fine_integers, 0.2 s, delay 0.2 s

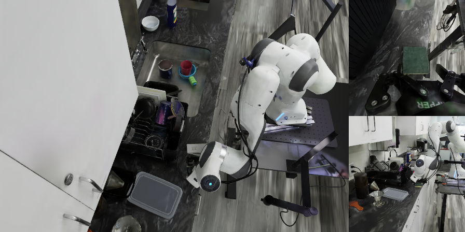R 392 310 24, 6 -60 -80, -99 -12 2, 88. Camera 472 771 1187, 6 -50 -86, -99 -12 0
39215,31032,2416,19711,-17302,6402,8780

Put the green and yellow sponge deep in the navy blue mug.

39737,31497,1466,19884,-17596,6494,8780
